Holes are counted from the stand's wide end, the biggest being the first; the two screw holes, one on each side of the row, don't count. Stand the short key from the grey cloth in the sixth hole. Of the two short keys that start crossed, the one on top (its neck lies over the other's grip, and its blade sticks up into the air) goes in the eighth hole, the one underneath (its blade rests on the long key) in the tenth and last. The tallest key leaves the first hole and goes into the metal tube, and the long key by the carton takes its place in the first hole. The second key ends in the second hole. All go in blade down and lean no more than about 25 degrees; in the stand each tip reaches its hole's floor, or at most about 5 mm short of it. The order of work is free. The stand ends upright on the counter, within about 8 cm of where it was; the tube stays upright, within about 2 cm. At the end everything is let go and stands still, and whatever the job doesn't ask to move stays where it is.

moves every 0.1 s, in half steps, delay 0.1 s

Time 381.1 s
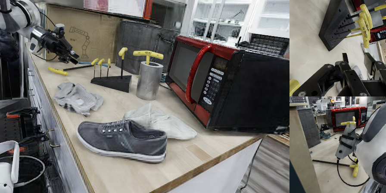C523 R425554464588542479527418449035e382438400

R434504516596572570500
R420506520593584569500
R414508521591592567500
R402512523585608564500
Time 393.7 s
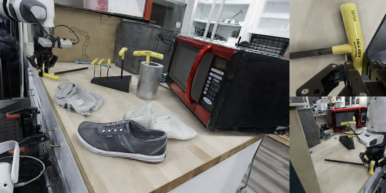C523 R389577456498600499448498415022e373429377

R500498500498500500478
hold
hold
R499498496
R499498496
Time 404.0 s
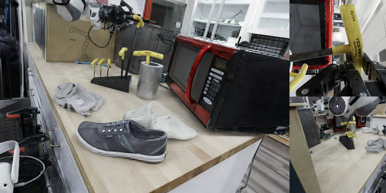C523 R492495472597498474499400507022e394436392

R506506511
R506506511
R506508511
R503508510
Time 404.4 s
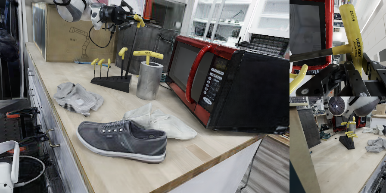C523 R493495472597498474499400506022e394437393

R503510508
R503510508
R503510508
R503510508
R501510508
R501510506
R501510506
R501510506
R501510506
R501510506
R501510506
R501510506
R501510506
R501510506
R505502505
R509496503
R507494505
R503492506
R501488504
R498478502
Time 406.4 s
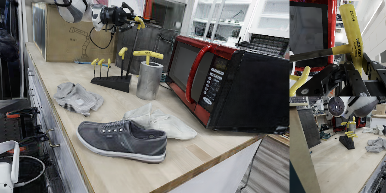C523 R494498473597499475501400506022e395437393

R498472500
R496472501
R496472501
R498472500
R495476497
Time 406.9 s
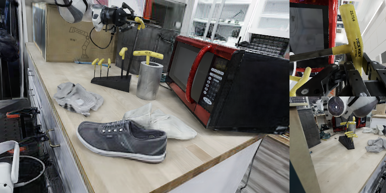C523 R494497474597499475501400506022e395437393

R495480495
R495484493
R495490493
R497496492
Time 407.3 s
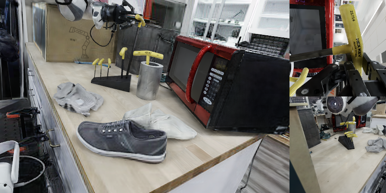C523 R494495474597500475501400505022e394437393

R499502492
R499506494
R499506494
R499504496
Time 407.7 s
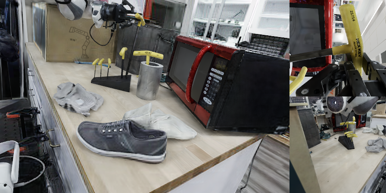C523 R493494474597500475501400506022e394436392

hold
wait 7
R495500509
R492500515
R492500515
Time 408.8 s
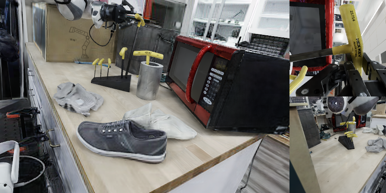C523 R493494474597500475501400506022e394436392

R496502513
R500504510
R501506508
R501508508
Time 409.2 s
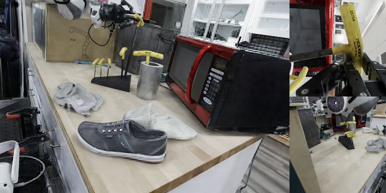C523 R492495475597500476501400506022e394436392

R501510508
R501510508
R503512510
R503512510
R506514511
R506514511
R506514511
R506512513
R506514511
R506512511
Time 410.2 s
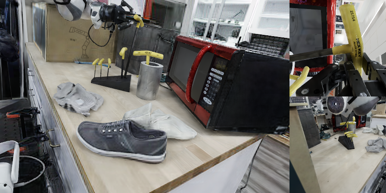C523 R492496475597500476502400507022e394437393

R505512509
R505514507
R505514507
R505514507
R505514507
R505514507
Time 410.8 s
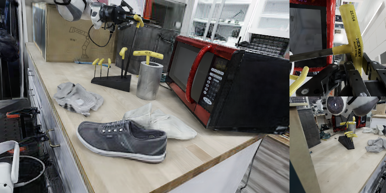C523 R492496475597499475501400507022e394437393

R505514507
R505514507
R505514505
R503514504
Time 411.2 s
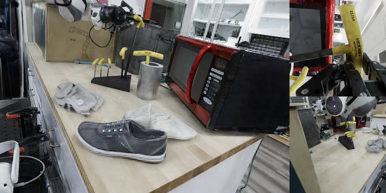C523 R492496476597498475500400508022e395438394

R501514504
R498514502
R498514502
R498512502
R498512502
R498512502
R498512502
R498512502
R498512502
R502506500
R508500497
R510498499
R510500500
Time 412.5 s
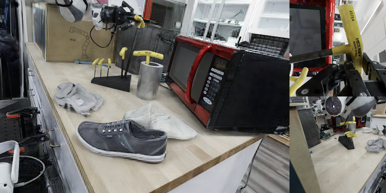C523 R493496476597498474500400508022e396438395

R510500502
R511500504
R509500507
R509500509
